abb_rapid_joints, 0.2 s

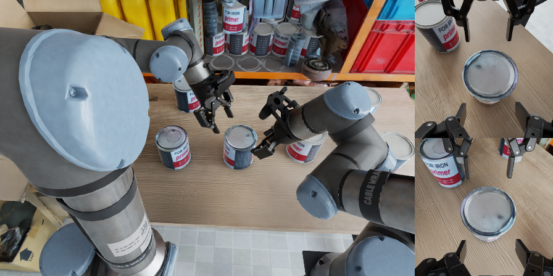R joints -45 -72 -150 -19 96 -11, 342 -105 129, 27 42 -86, 84 -54 0, 75. L joints -96 -99 -112 -73 64 120, 412 3 130, -27 -42 -87, -84 54 0, 75. Camera -109 4 754, 60 6 -80, 6 -100 -3
T_ROB_R: MoveAbsJ [-44.8,-72.1,-149.8,-18.5,96.1,-10.8], vmax, fine, tool0;
T_ROB_R: g_MoveTo 75.2;
T_ROB_L: MoveAbsJ [-96.0,-99.4,-111.7,-73.4,63.7,119.9], vmax, fine, tool0;
T_ROB_L: g_MoveTo 75.0;

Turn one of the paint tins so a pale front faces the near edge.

T_ROB_R: MoveAbsJ [-44.2,-77.7,-151.4,-11.4,95.9,-10.4], vmax, fine, tool0;
T_ROB_R: g_MoveTo 75.6;
T_ROB_L: MoveAbsJ [-96.4,-101.0,-113.9,-69.3,63.6,119.4], vmax, fine, tool0;
T_ROB_L: g_MoveTo 75.6;
